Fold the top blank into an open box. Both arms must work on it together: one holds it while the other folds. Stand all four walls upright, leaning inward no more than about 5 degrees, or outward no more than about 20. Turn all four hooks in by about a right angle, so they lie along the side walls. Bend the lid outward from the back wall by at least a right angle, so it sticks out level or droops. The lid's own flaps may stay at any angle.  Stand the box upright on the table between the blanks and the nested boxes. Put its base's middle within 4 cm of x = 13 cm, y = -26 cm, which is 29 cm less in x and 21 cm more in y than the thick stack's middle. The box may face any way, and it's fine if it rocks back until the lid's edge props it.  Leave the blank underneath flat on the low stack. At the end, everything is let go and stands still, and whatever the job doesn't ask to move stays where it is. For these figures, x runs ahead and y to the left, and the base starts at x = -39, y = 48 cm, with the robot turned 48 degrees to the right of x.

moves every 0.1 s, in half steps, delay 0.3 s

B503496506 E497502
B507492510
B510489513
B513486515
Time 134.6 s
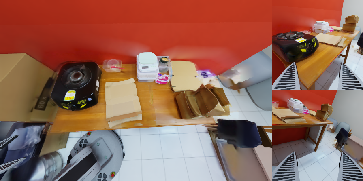C567 R434630122570538561571470437119e305585024 L349625224568538562568500426119e212573142 E500527

B514484516
B515484516
B515483516
B515483516
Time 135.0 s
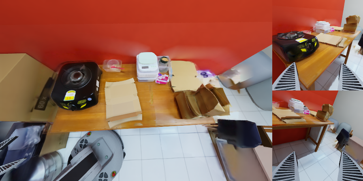C567 R438630123568538562573470438119e310585022 L350625223567538564569500428119e214573138 E500527

B515483516
B515483516
B515483516
B515483516
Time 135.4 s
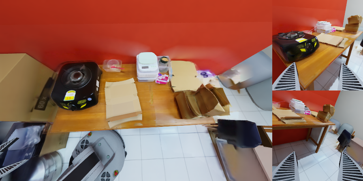C567 R443630124567538564575470441119e318585020 L352625222565538566571500430119e219573133 E500527

B515483516
B515483516
B515483516
B515484516
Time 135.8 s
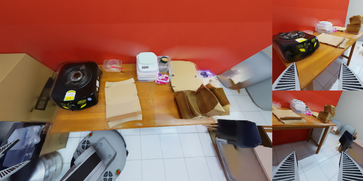C567 R448630126564538566576470443119e327585017 L355625220563538568574500432119e224573127 E500527

B515484516
B515484516
B515483516
B515483516
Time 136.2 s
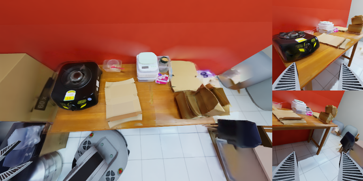C567 R455630128562538568578470446119e338585015 L358625219560538570576500435119e231573121 E500527

B515483516
B515483516
B515483516
B514483516
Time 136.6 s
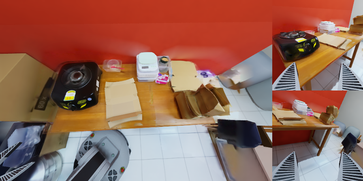C567 R460630130560538570580470448119e347585014 L360625218558538572578500437119e237573116 E500527

B514483516
B514483516
B515483516
B515483516
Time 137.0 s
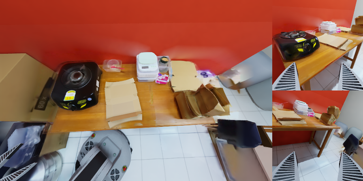C567 R466630132557538572582470451119e356585012 L363625217555538574580500440119e243573111 E500527

B515483516
B515483516
B515483516
B515483517
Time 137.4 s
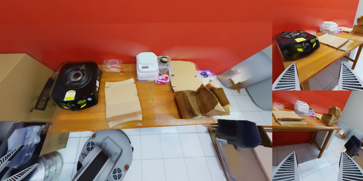C567 R471630134555538574583470454119e366585011 L366625216553538576582500443119e249573106 E500527

B515483516
B515483516
B515483516
B515483516
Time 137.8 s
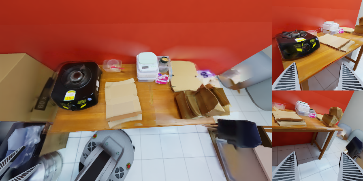C567 R476630137553538576585470456119e374585010 L368625215551538577584500445119e255573102 E500527

B514483516
B514483516
B514483516
B514483516
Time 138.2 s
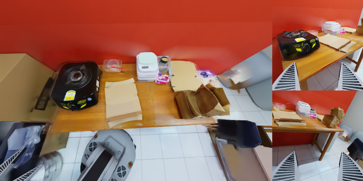C567 R482630140550538578586470459119e385585010 L371625214548538579586500448119e262573097 E500527

B515483516
B515483516
B515483516
B515483516
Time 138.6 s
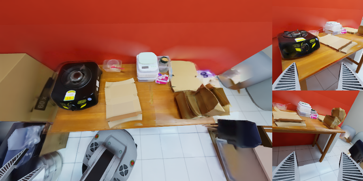C567 R486630142548538579587470462119e393585010 L374625214546538580587500451119e268573093 E500527

B515483516
B515483516
B514483516
B514483516
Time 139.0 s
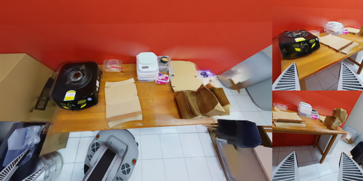C567 R492630146545538581589470465119e404585010 L377625213543538582589500454119e275573089 E500527

B514483516
B514483516
B514483516
B515483516
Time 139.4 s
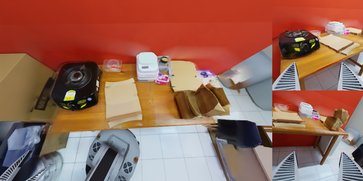C567 R497630149542538582590470468119e413585010 L380625212540538583590500457119e282573085 E500527

B515482516
B515482516
B515482516
B514482516
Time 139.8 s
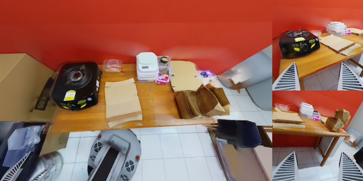C567 R502630153539538584591470471119e423585011 L383625212537538585592500460119e289573081 E500527

B514483516
B514483516
B514483516
B514483516
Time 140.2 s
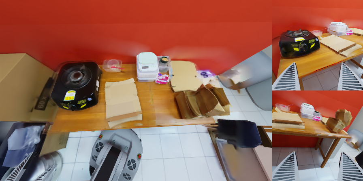C567 R507630156537538585592470474119e432585012 L386625212534538586593500463119e297573078 E500527

B514483516
B514483516
B514483516
B514483516
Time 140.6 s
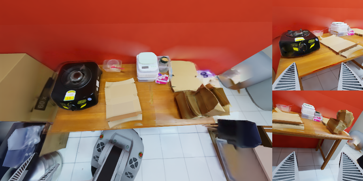C567 R511630160534538586593470477119e442585014 L388625211531538587594500466119e304573075 E500527

B515483516
B515482516
B515482516
B514482516
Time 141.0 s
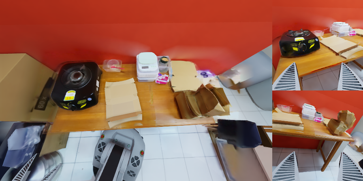C567 R515630163531538587593470480119e450585015 L391625211529538588595500469119e310573073 E500527

B514482516
B514483516
B514483516
B514483516
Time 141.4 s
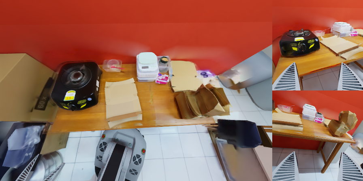C567 R520630168528538588594470483119e459585017 L394625211526538589596500472119e318573070 E500527

B514483516
B514483516
B514483516
B514482516
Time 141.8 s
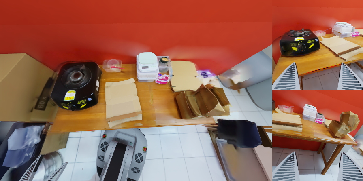C567 R524630172525538589594470486119e469585020 L397625211523538590597500475119e326573067 E500527

B514482516
B514482516
B514482516
B514483516
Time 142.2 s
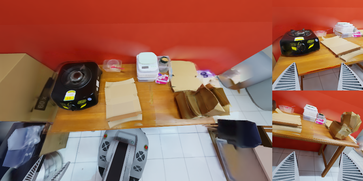C567 R528630177522538590595470489119e478585022 L400625211520538590598500479119e334573065 E500527

B514483516
B514483516
B514483516
B514483516
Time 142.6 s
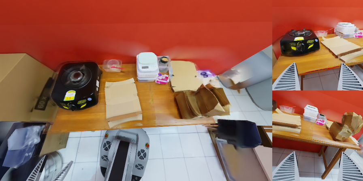C567 R532630181519538590595470492119e488585025 L403625212517538591598500482119e342573063 E500527

B514482516
B514482516
B514482516
B514482516
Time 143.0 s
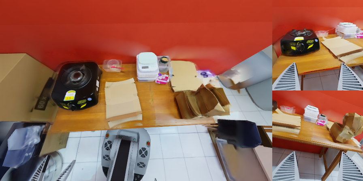C567 R536630185517538591595470495119e495585028 L405625212514538591599500485119e348573062 E500527

B514483516
B514483516
B514483516
B514483516
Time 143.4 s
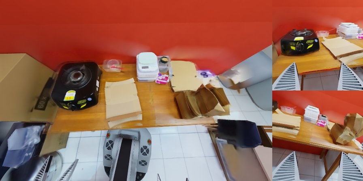C567 R540630190513538591595470499119e505585032 L409625212511538592599500488119e357573060 E500527

B514482516
B513482516
B513482516
B513482516
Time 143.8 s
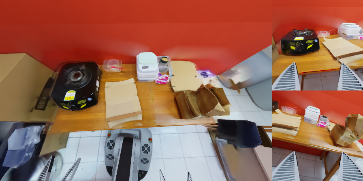C567 R543630195510538592595470502119e514585036 L411625213508538592600500491119e365573059 E500527

B510486511
B507490507
B504494503
hold
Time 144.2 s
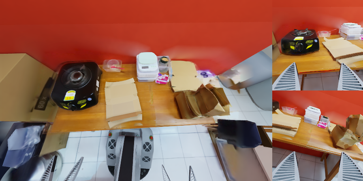C567 R547630200507538592595470505119e522585039 L414625213505538592600500495119e372573058 E500527

hold
hold
hold
R479500521502484494460 L517500517498510500460
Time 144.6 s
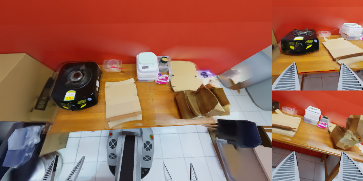C567 R548630202507538592595470506119e526585041 L415625214504538592600500496119e375573059 E500527

R461500543505470488460 L534498534494520502460
R450498555507462485460 L543494543494524504460
R446496558509460485460 L545490545496524504460
R446494558509460485460 L545490545496524502460
R448494558509462483479 L541494545496524502460e454528585
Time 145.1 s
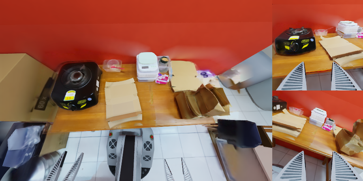C567 R544631206497538593592465518071e532590044 L419626217511542590599500488072e372576063 E500527

R448494560509462483495 L539494547496526504472e450518594
R448496560509460483500 L539494547494526504489
R450496557509460483500 L539492547494524504500
R450496557509462483500 L537490550496524504500
